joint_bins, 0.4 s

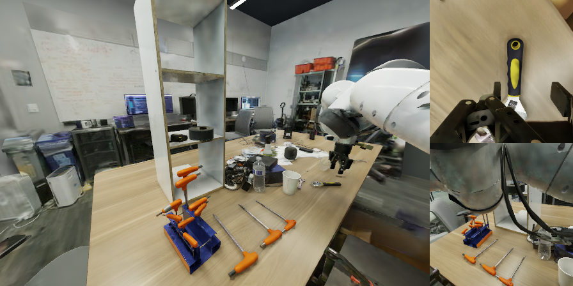R joints -25 66 -55 -75 57 113 -136, 367 -639 105, 2 1 -100, -77 63 -1, 61. Camera 159 370 501, 78 -56 -28, -58 -81 -1

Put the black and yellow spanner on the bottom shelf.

128 128 128 127 129 128 128 177
